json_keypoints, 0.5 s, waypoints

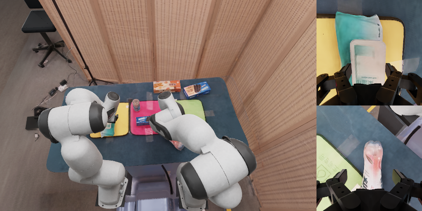R 290 -136 157, -20 -25 -95, -75 66 -1, 85. L 393 351 59, -5 35 -93, -8 93 36, 64. Camera -122 -37 1183, 50 1 -86, 3 -100 0
{"right": {"points": [314.4, -107.0, 270.6, 329.6, -171.0, 157.3, 250.6, -101.9, 156.4]}, "left": {"points": [399.0, 308.3, 171.5, 389.7, 389.6, 74.3, 396.2, 311.7, 44.5]}}

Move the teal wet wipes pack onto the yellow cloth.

{"right": {"points": [321.2, -91.5, 256.7, 334.4, -155.1, 142.9, 258.1, -83.0, 142.2]}, "left": {"points": [413.4, 305.7, 172.2, 406.6, 375.8, 72.7, 410.3, 336.5, 54.3]}}
